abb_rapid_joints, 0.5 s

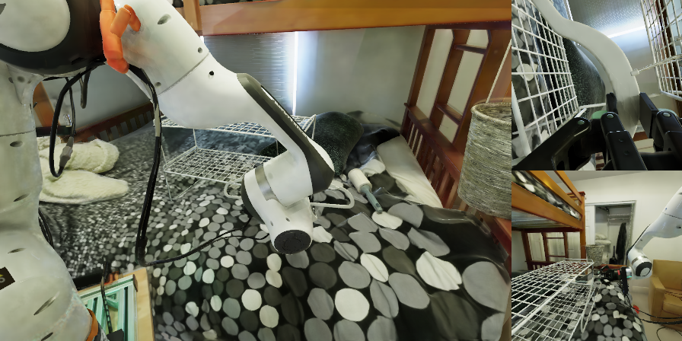R joints 29 14 -27 -136 117 104 -46, 578 229 254, 46 88 -8, 27 -5 96, 23. Camera 238 -361 626, 33 81 -49, 91 -40 -5
MoveAbsJ [29.0,14.5,-27.3,-136.3,117.4,103.8,-46.1], vmax, fine, tool0;
g_MoveTo 23.3;

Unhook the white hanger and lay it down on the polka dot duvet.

MoveAbsJ [28.9,2.6,-29.0,-140.7,111.3,109.3,-41.6], vmax, fine, tool0;
g_MoveTo 0.0;
